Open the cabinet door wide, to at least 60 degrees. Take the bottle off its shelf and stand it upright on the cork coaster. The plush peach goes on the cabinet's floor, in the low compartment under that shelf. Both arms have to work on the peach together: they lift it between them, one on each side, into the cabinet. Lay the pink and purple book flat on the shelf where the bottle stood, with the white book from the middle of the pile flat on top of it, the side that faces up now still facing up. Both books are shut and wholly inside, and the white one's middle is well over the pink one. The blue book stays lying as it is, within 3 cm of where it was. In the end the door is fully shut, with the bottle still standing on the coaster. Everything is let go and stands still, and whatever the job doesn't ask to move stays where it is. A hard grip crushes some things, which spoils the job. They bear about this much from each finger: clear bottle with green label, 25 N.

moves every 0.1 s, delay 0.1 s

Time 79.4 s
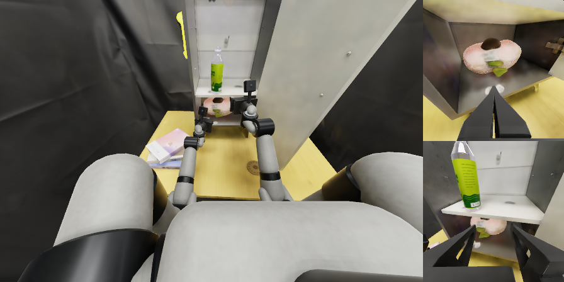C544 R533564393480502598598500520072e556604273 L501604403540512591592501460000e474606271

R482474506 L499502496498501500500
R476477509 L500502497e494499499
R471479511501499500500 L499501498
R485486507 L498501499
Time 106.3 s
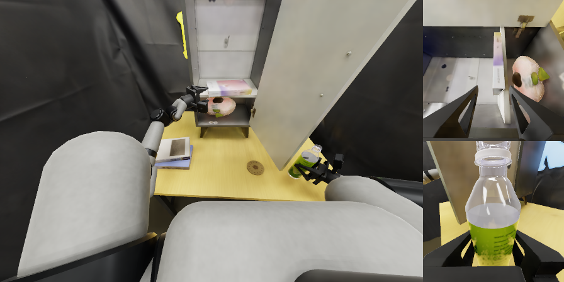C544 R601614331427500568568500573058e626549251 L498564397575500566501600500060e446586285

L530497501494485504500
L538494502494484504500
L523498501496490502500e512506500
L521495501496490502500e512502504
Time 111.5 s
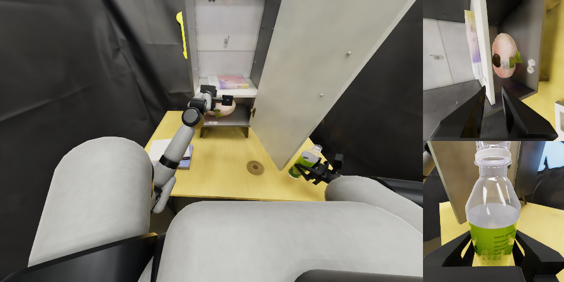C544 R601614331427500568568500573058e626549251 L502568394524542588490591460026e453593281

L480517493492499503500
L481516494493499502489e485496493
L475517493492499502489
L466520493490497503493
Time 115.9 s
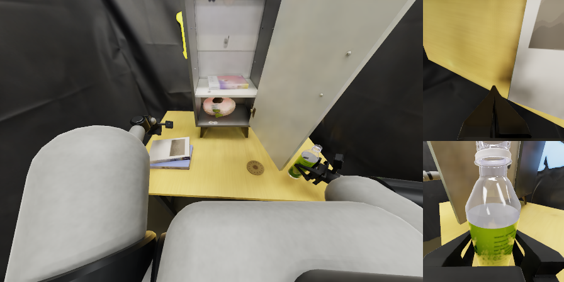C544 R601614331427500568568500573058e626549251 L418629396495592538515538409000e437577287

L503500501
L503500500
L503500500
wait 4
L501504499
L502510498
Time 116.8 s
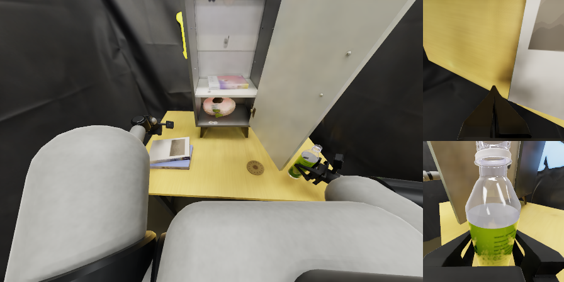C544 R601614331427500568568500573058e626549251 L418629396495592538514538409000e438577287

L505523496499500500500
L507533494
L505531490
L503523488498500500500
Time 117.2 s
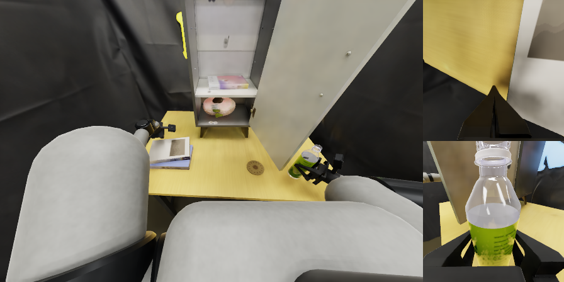C544 R601614331427500568568500573058e626549251 L420637395495592538513539409000e439579287

L501510483
L502502479
L499505470
L497509466496498499500
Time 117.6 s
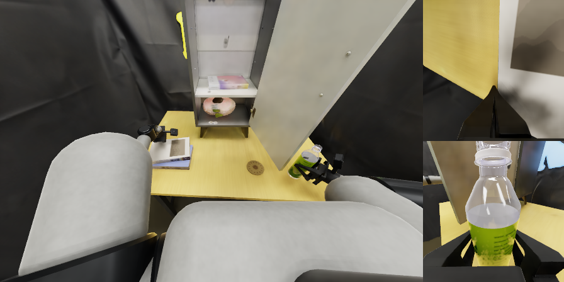C544 R601614331427500568568500573058e626549251 L423639391494591540511541409000e438584281

L498511465496498499500
L500511465496499499500
L499511471496499499500
L499511477496499499500
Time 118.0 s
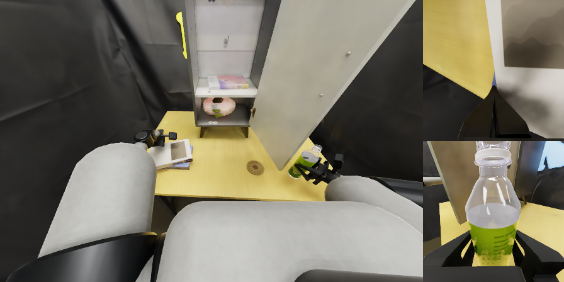C544 R601614331427500568568500573058e626549251 L423638382494591541512542410000e434588271

L499496486496499499500e491495492
L498482491496499499500e489490496
L496479482501502499514
L495480473508505498510
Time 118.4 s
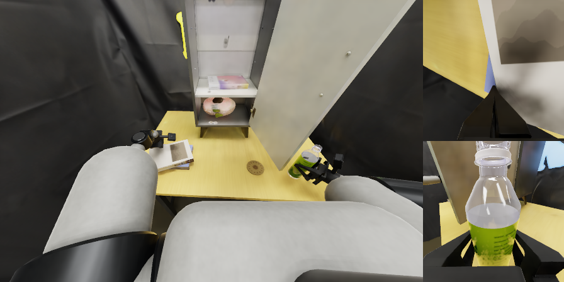C544 R601614331427500568568500573058e626549251 L424634378495592540512540409000e431588265

L491496460509506499521
L496511455509507498513
L498511459508506498509
L498507461509506498516
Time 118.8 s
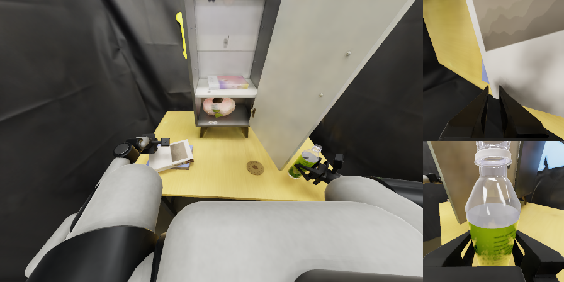C544 R601614331427500568568500573058e626549251 L422630365501585553506553416020e428591247

L499504461510507498515
L498504462510507498510
L499507461510507497514
L499504462512507496513
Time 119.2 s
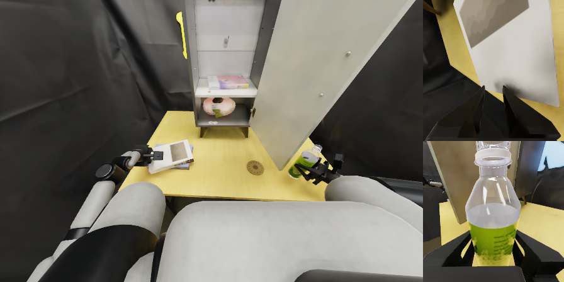C544 R601614331427500568568500573058e626549251 L420630351508575565498566425036e431594230

L499504468509505497508
L498506469510506497510
L496505467513508497509
L495507474508504497506
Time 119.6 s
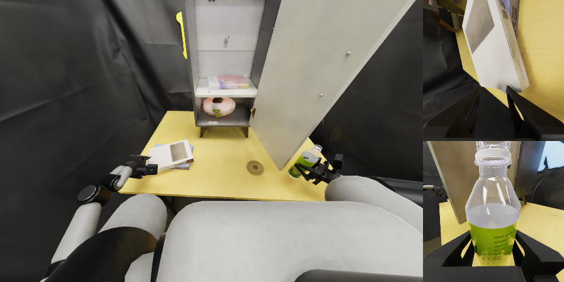C544 R601614331427500568568500573058e626549251 L421630340519562576492578439050e436595219

L496511478508504497506e516508493
L496511478511506498506e516510499
L494512481507504498505
L495513484507504498500
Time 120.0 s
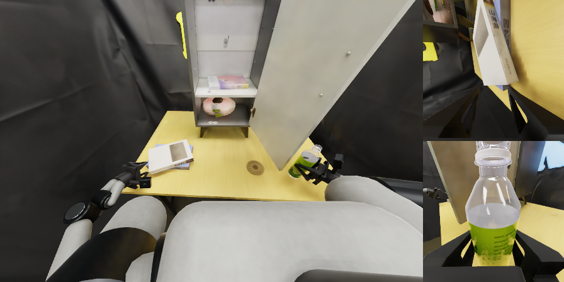C544 R601614331427500568568500573058e626549251 L420632332527548583491587452056e440597216

L499505490512507498500e505507510
L498506492509505498500e506508513
L497502496509504498500
L499500497509505498500
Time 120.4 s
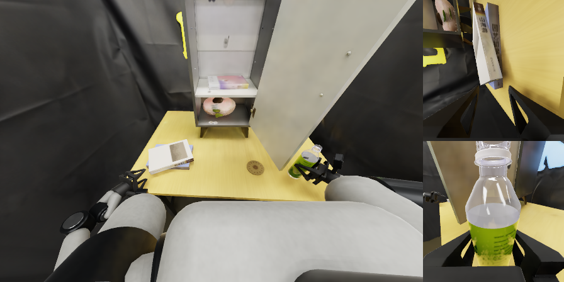C544 R601614331427500568568500573058e626549251 L419635327535537586490593464057e442599218

L497503496508504498500
L499503496508504499500
L499502497507505499500e502505514
L498502496507504499500e502505515
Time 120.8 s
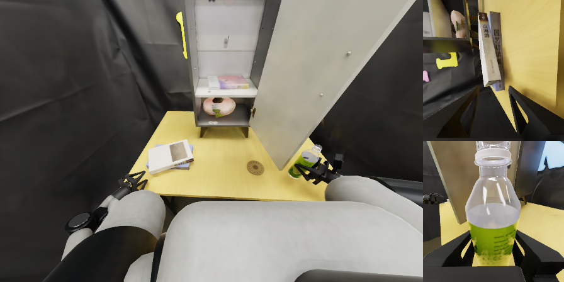C544 R601614331427500568568500573058e626549251 L420637325541526587490596476057e442600222

L497498500505501499500
L498499500
hold
hold
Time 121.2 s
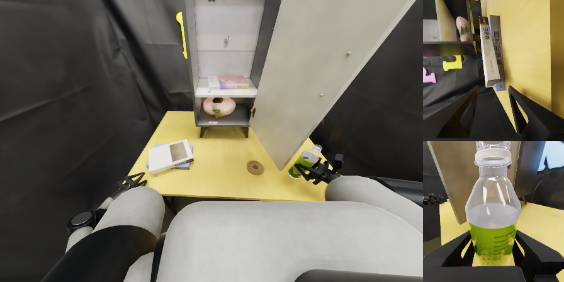C544 R601614331427500568568500573058e626549251 L419637325543522587490598481057e442601225

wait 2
L502500504
L505501508
L510502517500499500500
L512502523500497500500
L513501525501497500500e514510514
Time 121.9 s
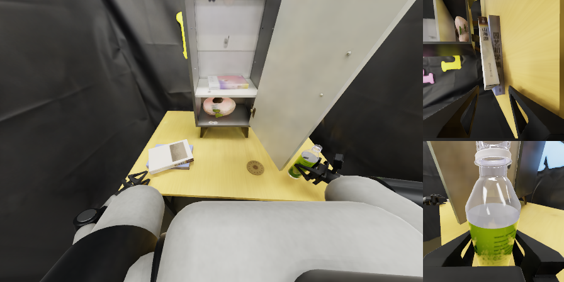C544 R601614331427500568568500573058e626549251 L423639330543522588491597480057e444603227

L512499524e514509514
L507500515500498501487
L502499506500499501487
L498499501500499501491
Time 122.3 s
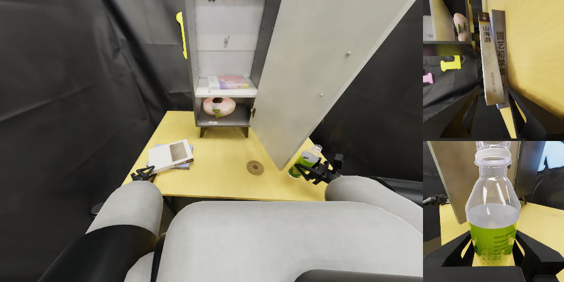C544 R601614331427500568568500573058e626549251 L427639336542521588492598481048e447605231

L497499500
L497499500
L497499500
L498499500500499500460
L499499500500500500460
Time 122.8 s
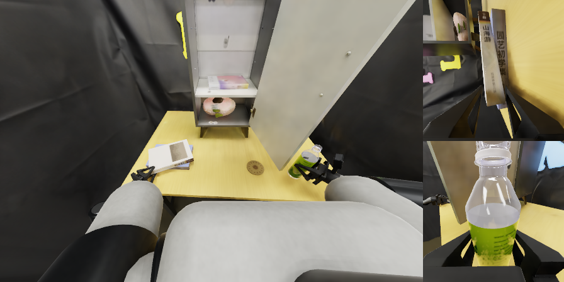C544 R601614331427500568568500573058e626549251 L427639336542521589492598481039e447605231

L499500500500500500466
L499499500500500500465
L500499500500500500465
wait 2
L499495500502500499490
L500490500504500498490
L501477501510500496490
L500466501514500494490
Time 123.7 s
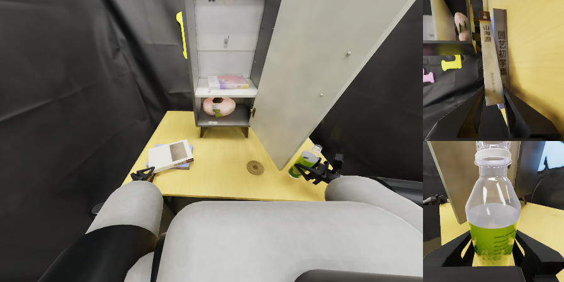C544 R601614331427500568568500573058e626549251 L426637336542516589494599485033e448605231

L505456504513502494468
L510449507511504495470
L517438513509507496470
L520430517508509497470e498499509
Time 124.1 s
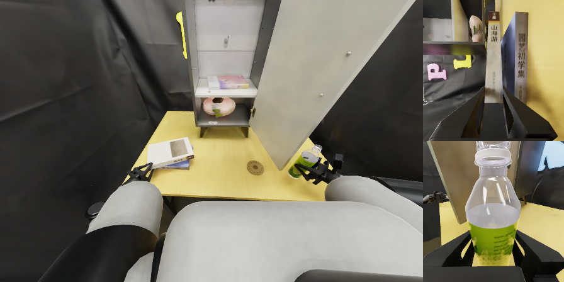C544 R601614331427500568568500573058e626549251 L428626337544507589498600493030e448605231

L522428519506510499490e490495509
L522428519506510499490
L522428518506510499490
L521431518505509499490
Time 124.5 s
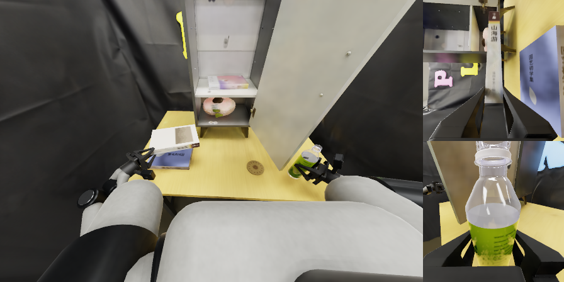C544 R601614331427500568568500573058e626549251 L436605343554505584499600495030e444603232

L524431517505510498490
L525431516504510498490
L529435516504510499490
L532439515504509499490
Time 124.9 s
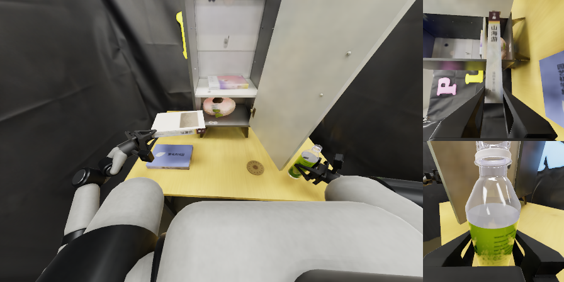C544 R601614331427500568568500573058e626549251 L445581350564505577498600495030e434597236

L537445514505508498490
L542450513505507498490
L540460510504506498490
L538466507504505498490e494494514
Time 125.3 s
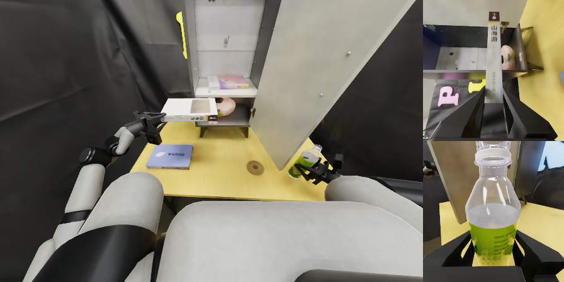C544 R601614331427500568568500573058e626549251 L458569356569504572498600496030e429593242

L535470507504503498490
L536473507504503498490
L537473506504503498490
L538474506504503498490
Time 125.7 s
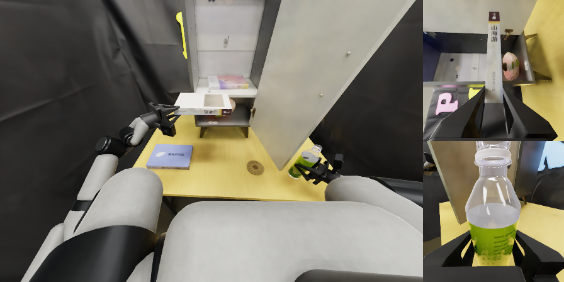C544 R601614331427500568568500573058e626549251 L472564359572505569498600495030e428592246

L525477503504502498490
L523478502505502498490
L524479504504501498490
L528477503504502498490
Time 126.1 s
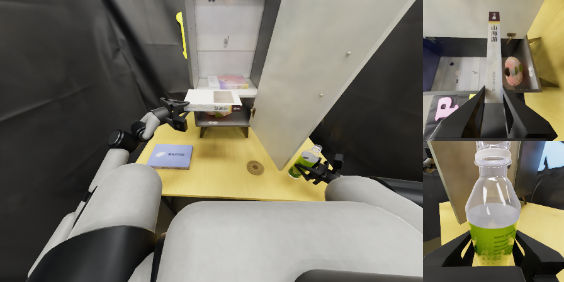C544 R601614332427500568568500573058e626549251 L482561362573505569497600495030e429592250

L524476500505503498490
L517478502505501497490e507503512
L512482501504501497490e508504509
L511482499504501498490
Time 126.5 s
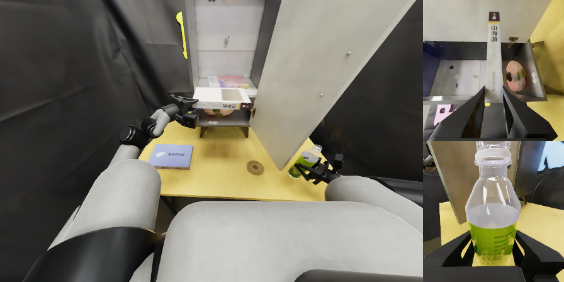C544 R601614331427500568568500573058e626549251 L490559363574505567498600496030e430592254

L511481499504501498490
L511481499504501498490
L511482498504502498490
L510482499504502498490
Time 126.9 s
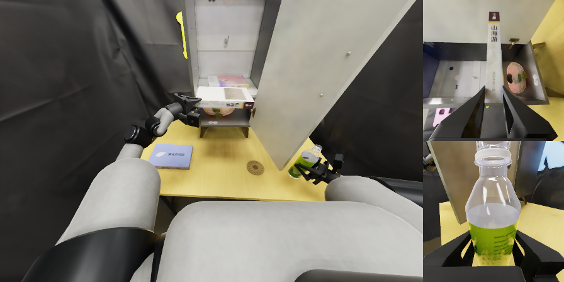C544 R601614331427500568568500573058e626549251 L493558364574505567497600496030e431593256

L511482499504501498490
L507483499504501498490e507503506
L505483498504501497490
L504484497504501497490
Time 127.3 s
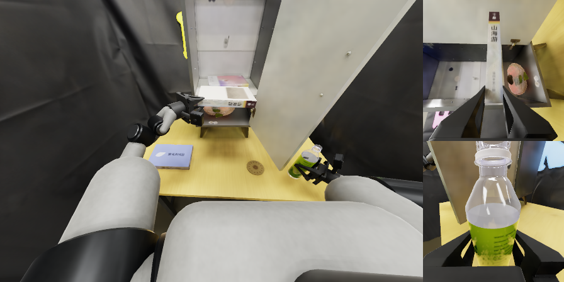C544 R601614331427500568568500573058e626549251 L495557365574504567498600496030e432593257

L503485497504501498490
L504485496503502498490
L504485496503502498490
L503487497503501498490
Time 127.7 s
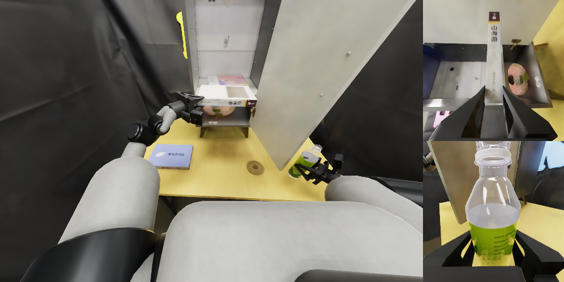C544 R601614331427500568568500573058e626549251 L495556365574504567498600497030e433594258

L502491498
L500495499
L500497500
L499497500
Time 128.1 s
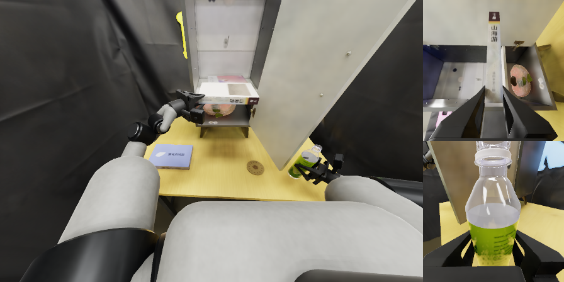C544 R601614331427500568568500573058e626549251 L496554364575502567499600498030e433594258

L499498500
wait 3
R499499504500501500500 L504499507500497500490
R498498507 L509499514500494500490
R495496514500502500500 L515499524500491500490
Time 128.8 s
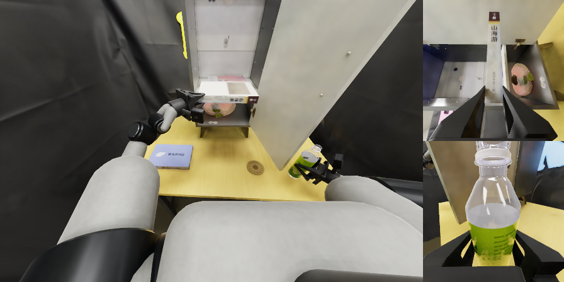C544 R601614332427501569569501573058e626549251 L496554366572501569499600499030e434594259

R494495518501503501500 L518498528501489500490
R494495516 L515496526501489499490
R494496516501502500500 L512496529500490499490
R493496518500502500500 L512498533500490500490
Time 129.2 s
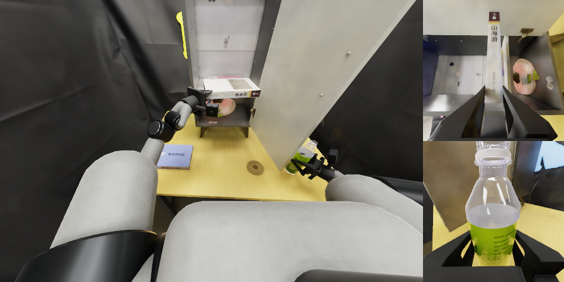C544 R600613338430501571571501570058e626551251 L503554376563501578499600499030e440596266

R494494517 L509498529501492501490
R495494517501502501500 L507496528501496500490
R494496518500503500500 L504495533501496500490
R494495515 L503497528501497500490
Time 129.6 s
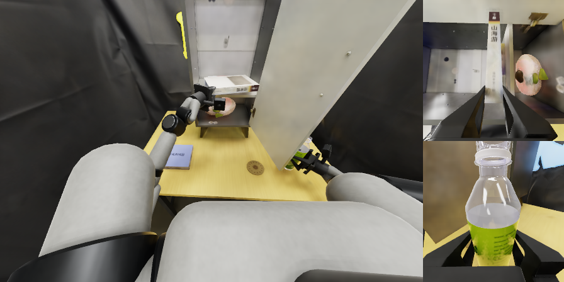C544 R598613344432501573573501568058e626553250 L506555388556501583500600499030e445594274

R494493516501502500500 L503497528
R495495519501503501500 L503497532
R494495516 L503497527
R494495516501502500500 L504494526
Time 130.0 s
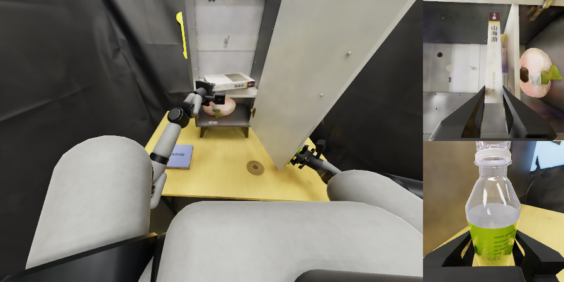C544 R596611350434501575575501566058e625556250 L506556400553501585500600498030e449590283

R495495519501503499500 L505495531
R496493517 L504496527
R496494516501502501500 L503495525
R496497515 L505494525
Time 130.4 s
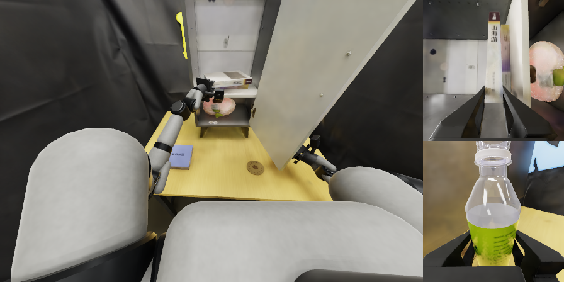C544 R593610357436500576576501564058e624561250 L506556412553501585501600499030e453583292

R497496515501502500500 L504494525
R500496511 L503493515
R501497508 L502496511499500502490
R501498507 L501499511498500503490
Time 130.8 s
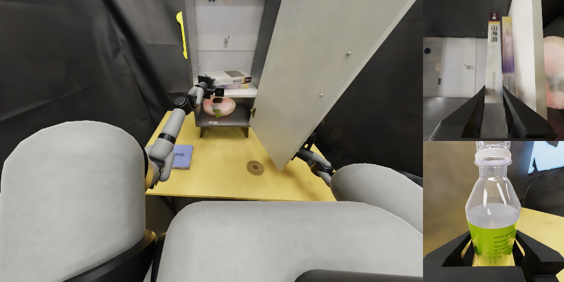C544 R592609361436499577577501564058e623564251 L507556420554502584500600498030e456578297

R501498506500502500500 L500502512497500504490
R501497504 L500501507498500503490
R501498502 L500503503497500503490
R500499502 L500508502495500504490
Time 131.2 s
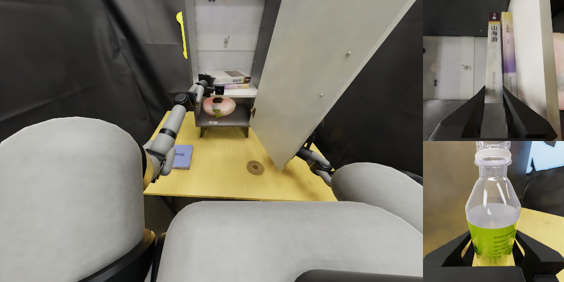C544 R592609362438500578578501562058e623564251 L507556422553504584498600496030e457575299

R500499502 L500511502494500505490
R500498501 L499515502493500505490
R501498501 L499519502492500505530
L498521502492500505530
